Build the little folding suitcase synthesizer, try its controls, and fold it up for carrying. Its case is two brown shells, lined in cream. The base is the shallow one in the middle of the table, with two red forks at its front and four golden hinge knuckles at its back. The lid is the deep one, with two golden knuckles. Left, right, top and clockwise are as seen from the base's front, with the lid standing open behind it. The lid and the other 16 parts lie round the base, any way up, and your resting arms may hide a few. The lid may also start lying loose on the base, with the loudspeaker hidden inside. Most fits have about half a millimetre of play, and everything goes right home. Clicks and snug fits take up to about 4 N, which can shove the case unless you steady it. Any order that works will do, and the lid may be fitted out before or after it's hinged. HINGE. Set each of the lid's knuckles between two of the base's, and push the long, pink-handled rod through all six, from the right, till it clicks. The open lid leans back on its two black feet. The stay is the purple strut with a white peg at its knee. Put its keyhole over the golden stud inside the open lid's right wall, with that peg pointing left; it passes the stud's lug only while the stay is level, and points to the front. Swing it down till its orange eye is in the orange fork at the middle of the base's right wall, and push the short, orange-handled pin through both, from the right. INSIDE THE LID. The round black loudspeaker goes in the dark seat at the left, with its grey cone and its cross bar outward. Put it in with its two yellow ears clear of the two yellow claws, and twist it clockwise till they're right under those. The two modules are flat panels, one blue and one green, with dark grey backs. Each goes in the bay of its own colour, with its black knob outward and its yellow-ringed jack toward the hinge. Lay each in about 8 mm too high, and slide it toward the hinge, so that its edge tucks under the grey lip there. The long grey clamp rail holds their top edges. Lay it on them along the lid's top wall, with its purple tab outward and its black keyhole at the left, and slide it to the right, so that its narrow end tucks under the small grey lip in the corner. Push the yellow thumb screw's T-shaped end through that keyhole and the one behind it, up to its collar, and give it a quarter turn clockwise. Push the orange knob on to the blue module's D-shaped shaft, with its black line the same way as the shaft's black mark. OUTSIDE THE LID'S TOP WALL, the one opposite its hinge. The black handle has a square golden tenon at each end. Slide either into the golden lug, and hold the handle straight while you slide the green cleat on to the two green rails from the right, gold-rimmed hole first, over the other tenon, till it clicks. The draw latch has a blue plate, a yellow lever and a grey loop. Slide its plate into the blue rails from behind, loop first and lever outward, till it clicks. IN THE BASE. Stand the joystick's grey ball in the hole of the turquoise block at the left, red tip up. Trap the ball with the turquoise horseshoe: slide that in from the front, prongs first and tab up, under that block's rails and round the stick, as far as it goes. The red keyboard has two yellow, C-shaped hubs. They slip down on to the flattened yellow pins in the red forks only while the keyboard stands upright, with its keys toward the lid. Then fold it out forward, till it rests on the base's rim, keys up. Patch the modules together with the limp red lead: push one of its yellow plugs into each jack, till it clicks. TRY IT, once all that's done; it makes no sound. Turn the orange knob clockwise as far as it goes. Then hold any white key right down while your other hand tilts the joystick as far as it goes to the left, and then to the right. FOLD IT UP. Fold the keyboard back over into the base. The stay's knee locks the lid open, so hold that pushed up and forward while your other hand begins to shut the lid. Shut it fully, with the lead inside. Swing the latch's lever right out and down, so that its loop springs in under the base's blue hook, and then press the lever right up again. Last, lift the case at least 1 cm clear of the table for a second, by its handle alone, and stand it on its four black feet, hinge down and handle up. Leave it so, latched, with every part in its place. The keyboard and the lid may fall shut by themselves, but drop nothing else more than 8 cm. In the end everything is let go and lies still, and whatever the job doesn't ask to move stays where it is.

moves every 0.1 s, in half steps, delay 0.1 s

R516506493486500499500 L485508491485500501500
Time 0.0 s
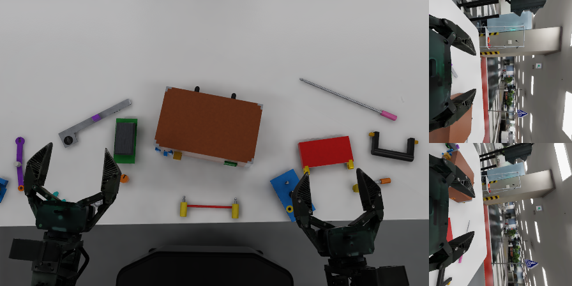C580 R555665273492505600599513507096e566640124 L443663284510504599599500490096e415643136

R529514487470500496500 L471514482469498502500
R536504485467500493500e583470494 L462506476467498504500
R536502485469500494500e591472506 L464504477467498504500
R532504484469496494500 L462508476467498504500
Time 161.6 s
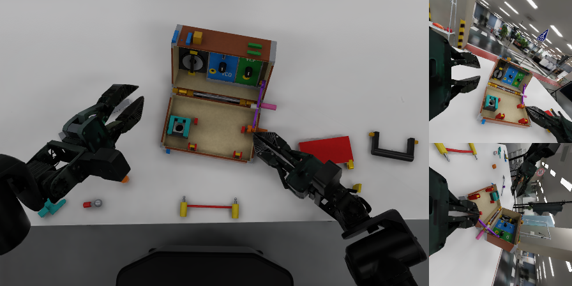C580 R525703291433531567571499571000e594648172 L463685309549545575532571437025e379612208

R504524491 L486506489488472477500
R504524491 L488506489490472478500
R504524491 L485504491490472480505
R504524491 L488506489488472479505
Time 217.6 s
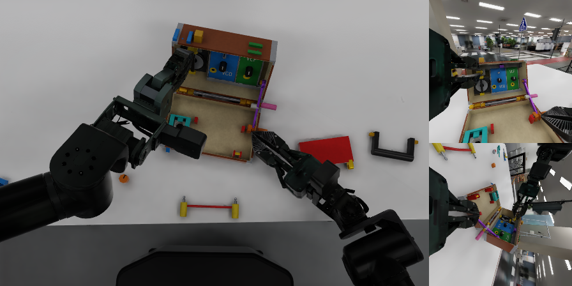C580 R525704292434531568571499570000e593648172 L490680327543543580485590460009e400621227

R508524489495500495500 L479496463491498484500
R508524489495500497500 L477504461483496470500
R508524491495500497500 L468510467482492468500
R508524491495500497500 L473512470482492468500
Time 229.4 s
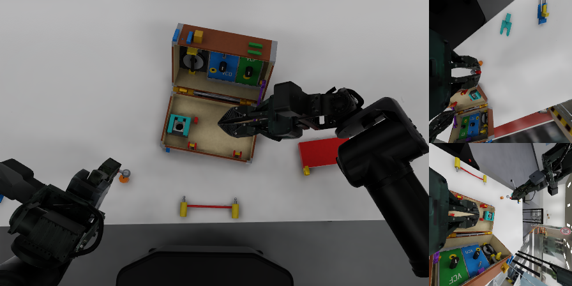C580 R505692295418557503503499600000e589637213 L452693269510590543550458576011e384633184

R504504501 L533498521520522520490
R504504499 L533498521520522520490
R504504499 L533498521520524520490
R504504499 L532498523518524520490
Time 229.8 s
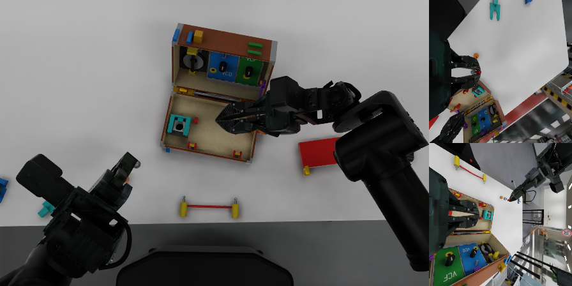C580 R505692296418557502502499600000e588636215 L458691275504582556568456559011e387636187

R502502500 L532496523518522520490
R502502500 L532494525520522520490
L532498523520524520490
L530498524520524520490
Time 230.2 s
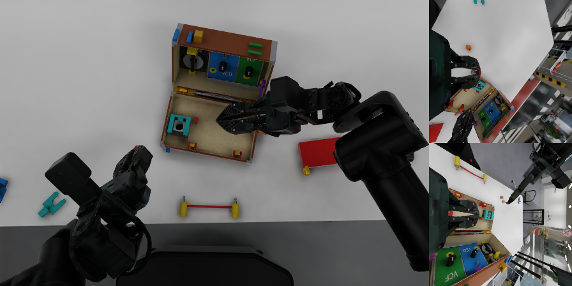C580 R505692296418557502502500600000e588636215 L465690281503572569584461537011e390638191

L530498522520522520490
L530496522520522520490
L532498523520522520490
L530496524520522520490
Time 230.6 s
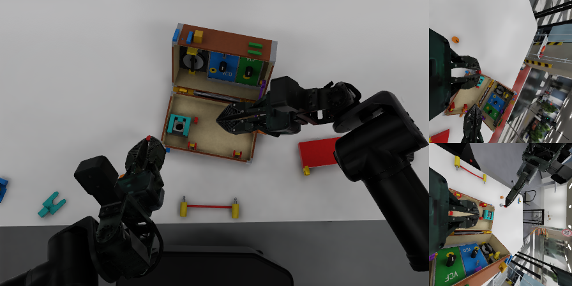C580 R505692296418557502502500600000e588636215 L471688286504560580594470517011e393640194

L530498522520524520490
L530496524520524522490
L528498524520522522490
L530494524520522520490
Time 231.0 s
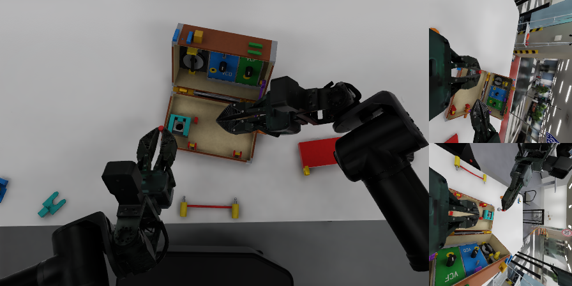C580 R505692296418557502502500600000e588636215 L476687290509550586598482500011e394640197

L530504522520522520490
L528508522519520518490
L516512513510512512490
L505516505503504507490
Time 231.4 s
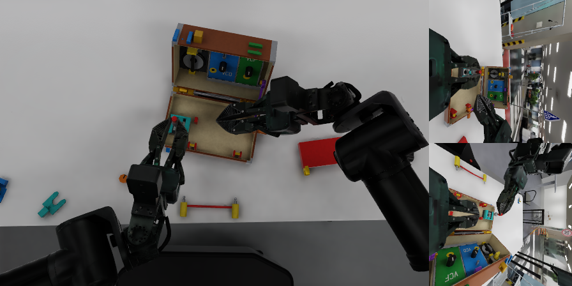C580 R505692296418557502502500600000e588636215 L482687295516539591599496484011e396640200

L502518502
L502520500500502500490
L500518500
L500520498
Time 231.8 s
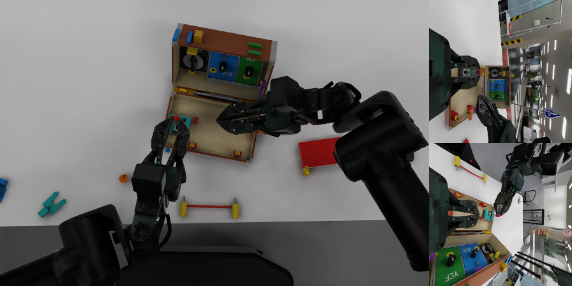C580 R505692296418557502502500600000e588636215 L482690296517538591598498482011e398641200

L500520498500502502490
L500518498
L500512498e506508489
L503506496e506508491
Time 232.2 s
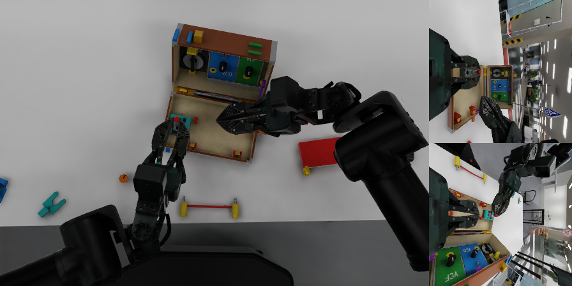C580 R505692296418557502502500600000e588636215 L482693296517538591598500481011e398642200

L498504498
hold
hold
L498508500
L500514498
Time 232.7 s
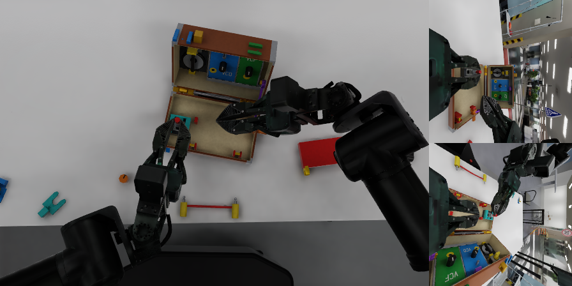C580 R505692296418557502502500600000e588636215 L483694296517538591598499481011e399643198

L500514498
L502514498
L500516498
L500516498
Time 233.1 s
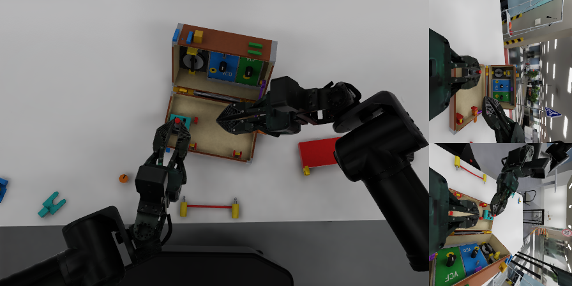C580 R505692296418557502502500600000e588636215 L482696296517538591598499482011e400643198

L500516498
L500518498
L498518498
L500510498
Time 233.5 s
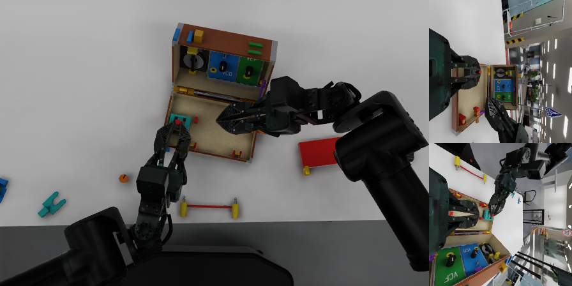C580 R505692296418557502502500600000e588636215 L483699296517538591598499481011e401644198

L500504500
hold
hold
L500502500498500500514
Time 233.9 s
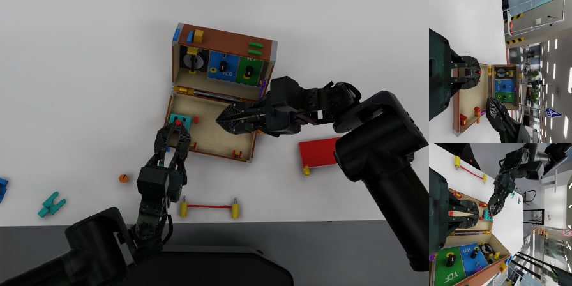C580 R505692296418557502502500600000e588636215 L483700295517538591598499482011e401645198

L500502500498500500510
L500500500500500500508
hold
hold
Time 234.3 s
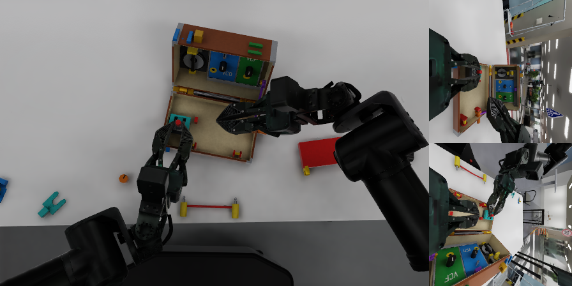C580 R505692296418557502502500600000e589636214 L483700295517539590598499482020e401644197

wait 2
R522490492498514500500 L493486472
R544480484496526497500 L488476447
R536482483498520498500 L491484451
R527482485500516498500 L474496458491506504500
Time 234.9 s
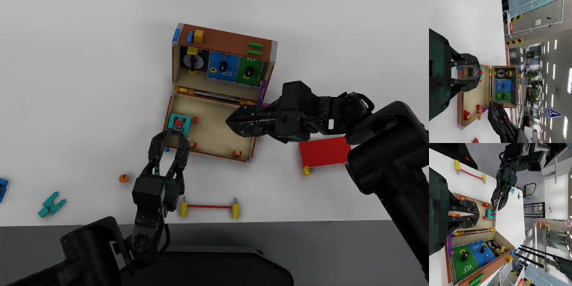C580 R511690294420559511514501599000e594636209 L481697290517538591598499482020e397642195

R531480486498522498500 L451500458484510509500
R540480485498522498500 L441498460484512511500
R536478483500522498500 L441494466484512509500
R538480483498524498500 L437496467482512511500
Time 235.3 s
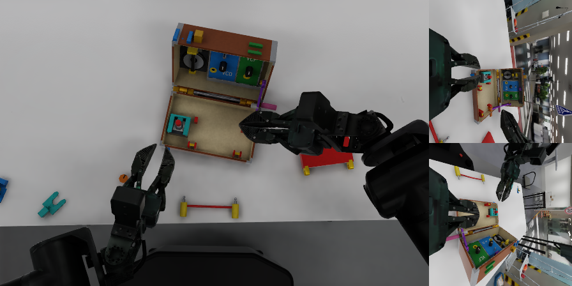C580 R519687292424561524531502595000e602635199 L471697280522551583597502474020e385631192

R536480483498522498500 L438496472484512511500
R538480483498522498500 L440494472484512509505
R538478483498522498500 L435498469482512511505
R538478485498522498500 L436498471484512511500
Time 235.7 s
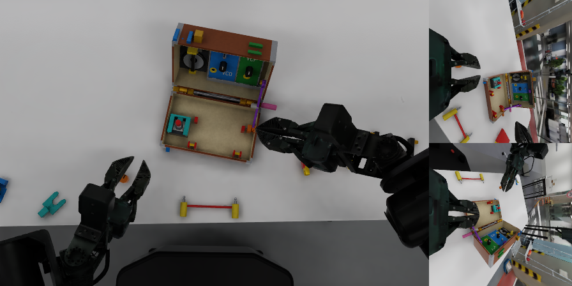C580 R526683289429562534545503589000e607634191 L460698274525562574594503466022e376619191

R538478485498522498500 L436496471486512511500
R540480483498524498500 L435498469483514513500
R538480485498522498500 L436498471483512513500
R538480483498522498500 L436496473484512511500
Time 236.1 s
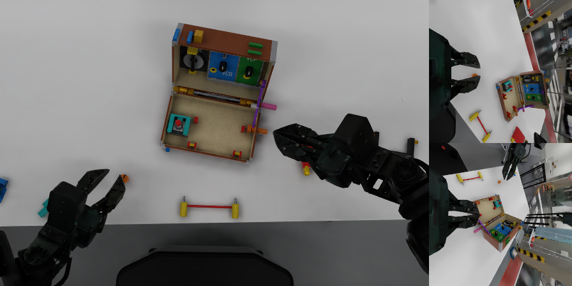C580 R535679285438564545561504579000e610633183 L446698266526575561589506456025e369603187

R542478484501524496500 L434498471482512511500
R540478485501522496500 L434498475484512511500
R536478485498522498500 L436498473484512511500
R538478485498524500500e478526467 L431498470481512513500
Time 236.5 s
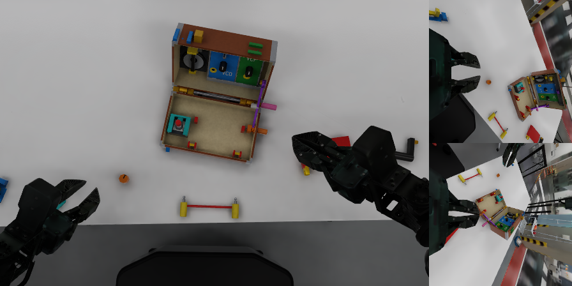C580 R544676282449567554574502567000e610634175 L434699259526584548584504446025e367592184

R537478487500524500500e473528470 L434498473481510513500
R537476487500524498500 L431498476483510513500
R540476485498524498500 L432500472484512511500
R537476487498524498500 L432500474484512511500
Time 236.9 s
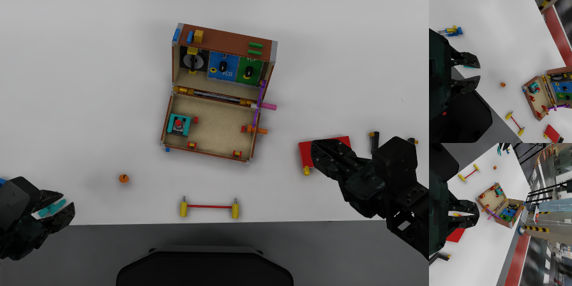C580 R552672279460568561585502553000e605639170 L421699252523591533578502438025e366586182

R537478489500524498500 L432500474484510511500
R532476492500520498500e483514493 L437500477484510511500
R528480491500518498500e493506496 L445500479486508509500
R531484496500516498500 L458498486490506508500e501484504
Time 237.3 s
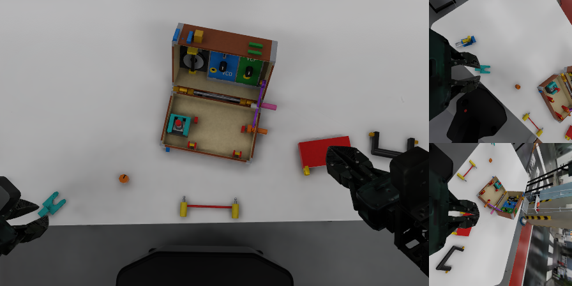C580 R558669277469570565591501541000e600643169 L411699247520596521574500432025e366582181

R515490497500508500500 L473500491495502505500
R515488499502508500500 L487502493
R517488495500512498500e494504499 L495502497
R517488495500512498500e504498499 L496500499
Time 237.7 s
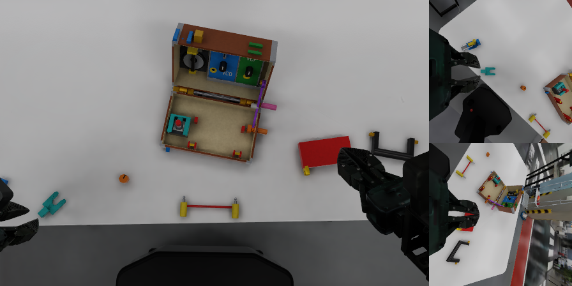C580 R561667275475570567594501534000e598645169 L407699245518597518572499431025e366581181

R523492498500510498500
R519494498500508500500
R513494494500508500500e507494495
R515494495500508500500e513490494
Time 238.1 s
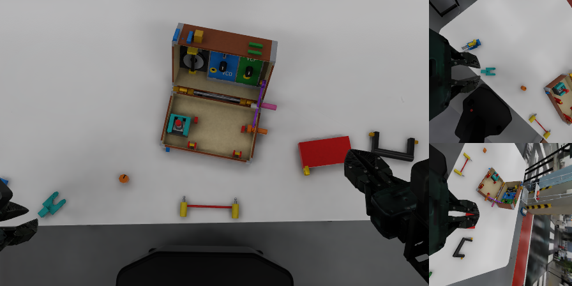C580 R565665275480570569596500527000e598645169 L407699245518597517573499431025e366580181

R517496495498508500500
R511498498
R504498503e511490496
Re516488493
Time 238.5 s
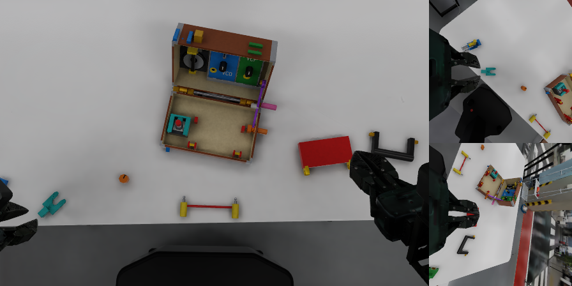C580 R567664274483570569597500524000e599644169 L407699245517597517573499431025e366580181

R503504496
hold
hold
hold
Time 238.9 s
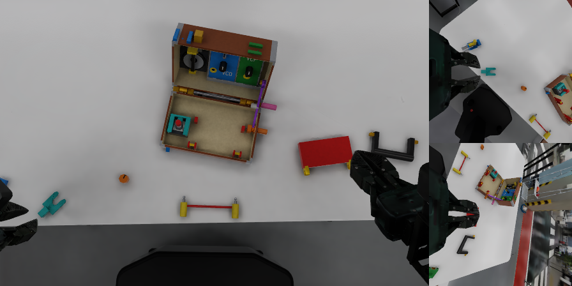C580 R567665274483571569597500524000e600643168 L407699245517597517573499431025e366581182

hold
L503518505
L505532507
L507536504
L504530501
L504524499498500502500
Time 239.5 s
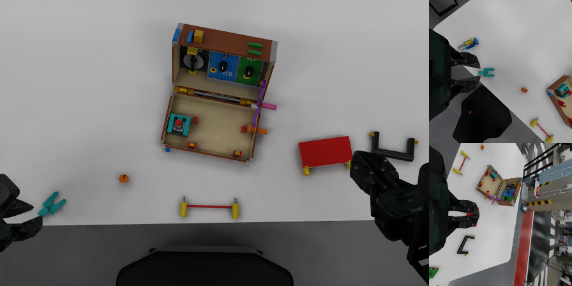C580 R567665274483571569597500524000e600643168 L407705247517597518572500431025e366586183

L502518498
L504516501
L502516500
L504518499
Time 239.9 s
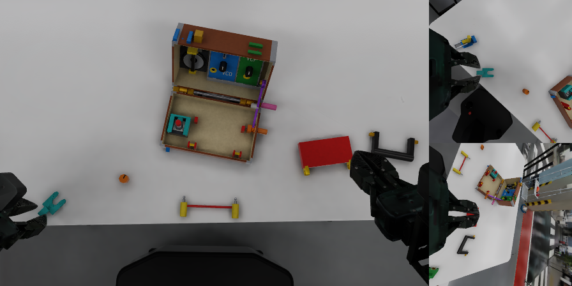C580 R567665274483571569597500524000e600643168 L408707248517597518572500431025e366589184

L502518498
L500512498
L500506498498500500475
L501504496498500500475
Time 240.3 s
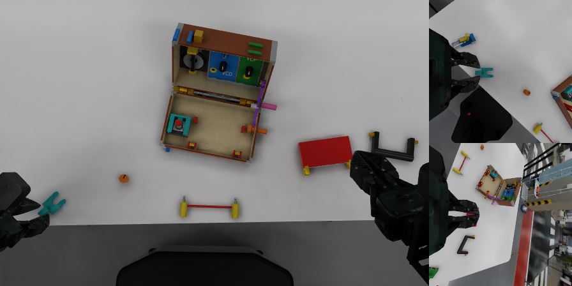C580 R567665274483571569597500524000e600643168 L408710248517597518572500431021e366591185

L502502498500500500483
L500502498500500500488
L500502498500500500488
L503502496500500500488
